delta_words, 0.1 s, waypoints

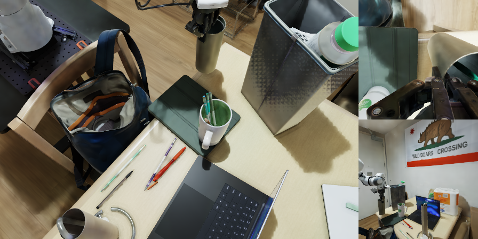R 63 549 534, 2 100 3, 67 -3 74, 5. Camera 758, 0 90 44, 100 1 0

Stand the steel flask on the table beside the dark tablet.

R right 18 down 28 near 11 tipaway 0 close 5
